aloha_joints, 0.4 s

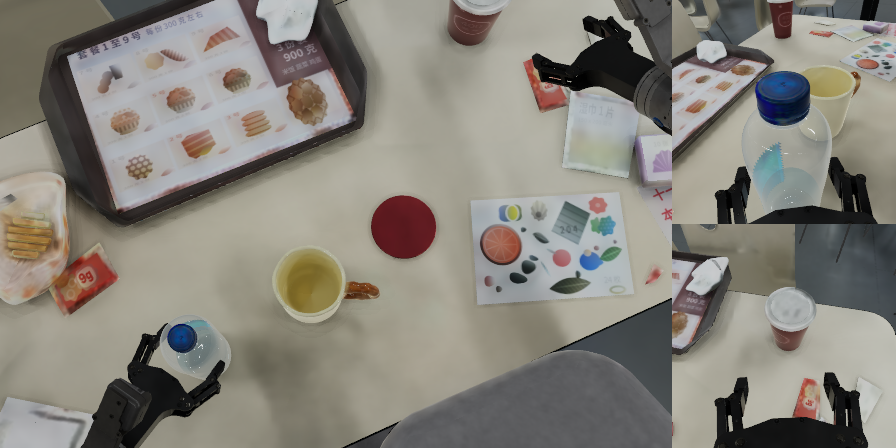R joints -7 17 24 -116 -10 54 48, 464 -330 215, 78 21 -58, 27 -96 2, 72. L joints 40 34 -15 -106 -21 -7 -54, 294 217 115, 55 -76 -34, -81 -58 0, 72. Camera 131 93 1134, 24 -9 -97, -36 -93 0
[0.700, 0.600, -0.256, -1.846, -0.369, -0.127, -0.945, 1.00, -0.121, 0.298, 0.415, -2.029, -0.176, 0.950, 0.845, 1.00]

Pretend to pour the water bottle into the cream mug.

[0.678, 0.594, -0.231, -1.842, -0.356, -0.117, -0.931, 0.95, -0.121, 0.298, 0.415, -2.029, -0.176, 0.950, 0.845, 1.00]
